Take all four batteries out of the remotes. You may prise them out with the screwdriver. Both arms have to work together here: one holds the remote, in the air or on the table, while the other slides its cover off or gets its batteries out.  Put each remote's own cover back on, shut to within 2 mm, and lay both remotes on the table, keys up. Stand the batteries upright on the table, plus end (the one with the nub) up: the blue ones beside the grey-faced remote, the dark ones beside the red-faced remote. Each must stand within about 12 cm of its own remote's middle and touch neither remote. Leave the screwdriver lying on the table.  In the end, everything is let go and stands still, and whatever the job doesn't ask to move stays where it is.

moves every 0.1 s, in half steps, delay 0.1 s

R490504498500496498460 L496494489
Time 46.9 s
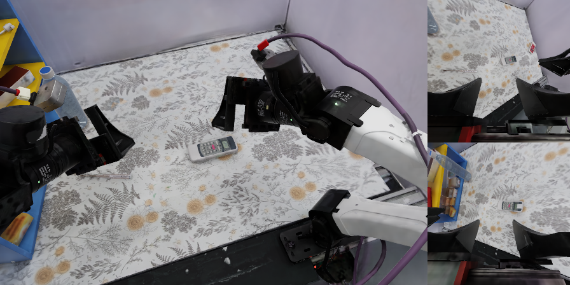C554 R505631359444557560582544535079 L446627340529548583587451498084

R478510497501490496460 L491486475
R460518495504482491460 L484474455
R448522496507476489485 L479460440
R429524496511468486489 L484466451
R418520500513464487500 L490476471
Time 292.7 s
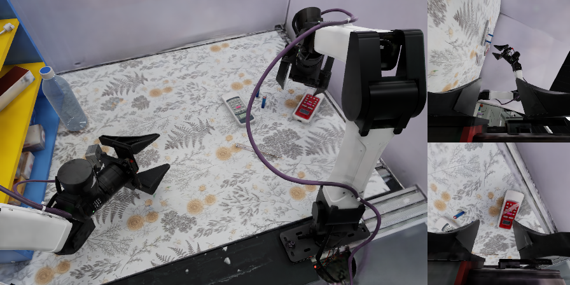C554 R561662414518587546593500464084 L466646349553517583482406530083

R540500497510524494500
R538500494508522494500
R540500495508522494500
R536500496508520494500
R532502495508518494500
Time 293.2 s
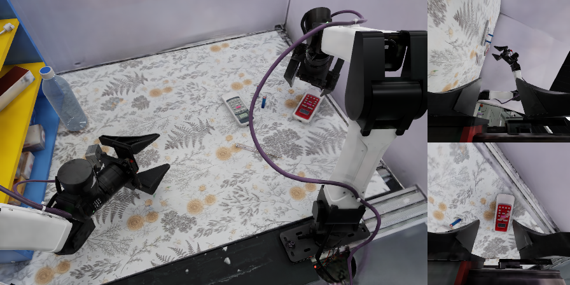C554 R566662414523585547589501455084 L466646349553517583482406530083

R532502493506518493500
R532502493506518493500
R528502492506516493500
R522502493506512493500
R516502491504508493500
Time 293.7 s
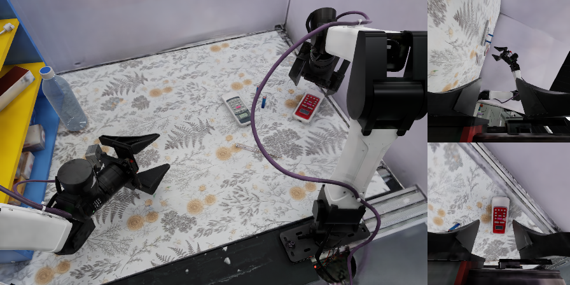C554 R569662415525585547587501450084 L466646349553517583482406530083

R512502491503508495500
R512500492503508495500
R512500492503508495500
R512500492503506495500
R509498496503504495500
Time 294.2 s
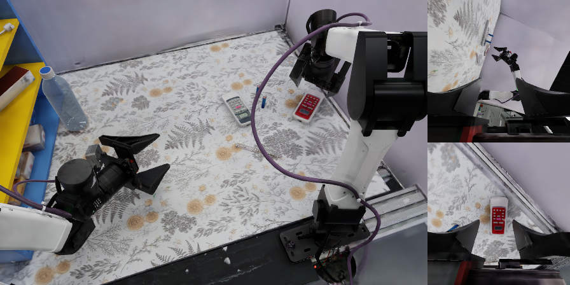C554 R570662413528584547586500448084 L466646349553517583482406530083

R504498499
hold
hold
hold
hold
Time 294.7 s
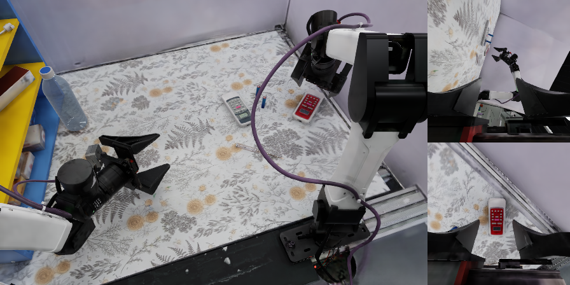C554 R571662414530583548585500447084 L466646349553517583482406530083

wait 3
R498520500
R498538500
R498552500
R499554504
R500550508
R500540510
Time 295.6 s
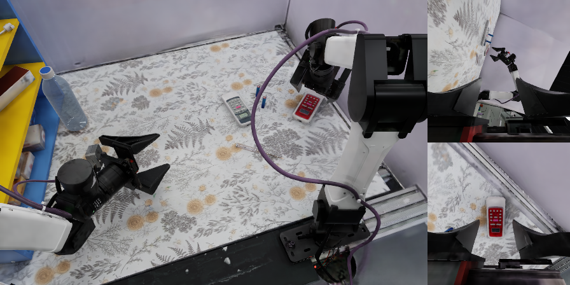C554 R571667413530582548585500447084 L466646349553517583482406530083

R499538506
R499536506
R499538504
R500542502
R500542500
